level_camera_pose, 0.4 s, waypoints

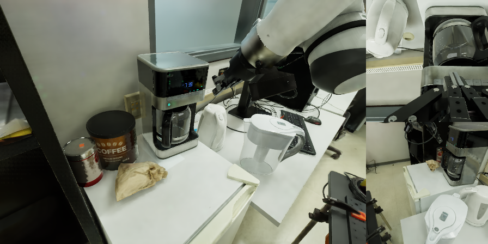R 116 209 500, -32 79 52, -85 1 -53, 0. Camera 518, 3 55 84, 100 -6 0
R529552375468579552415501447000

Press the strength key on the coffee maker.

R529552375468579552415500447040
